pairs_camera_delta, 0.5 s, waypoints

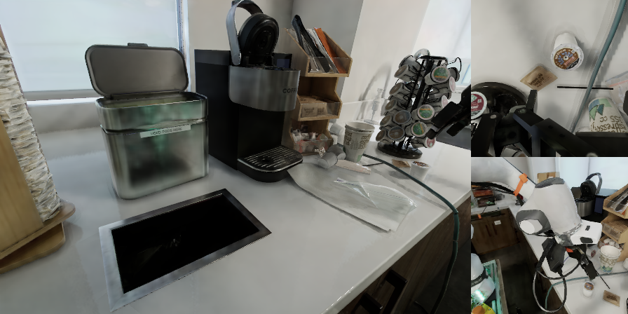R 554 -57 620, -15 69 70, -94 13 -33, 88. Camera 329, 4 -90 -42

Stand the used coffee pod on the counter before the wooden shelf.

position x=+5 y=+7 z=-1 rotation rx=-1.4 ry=+1.2 rz=-0.3
